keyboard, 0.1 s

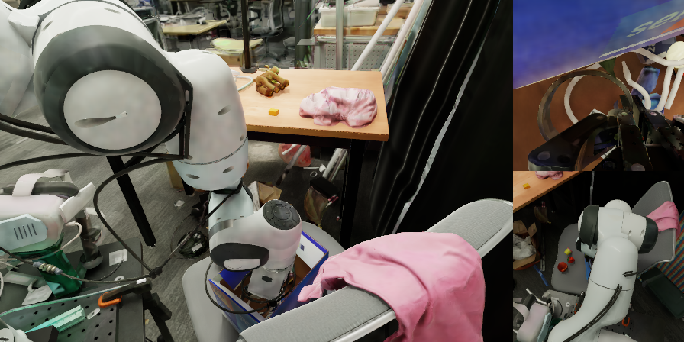R -20 713 460, -11 98 16, 90 3 44, 6. Camera 424, -4 57 82, 100 7 0

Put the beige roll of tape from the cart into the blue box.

> f1 x6
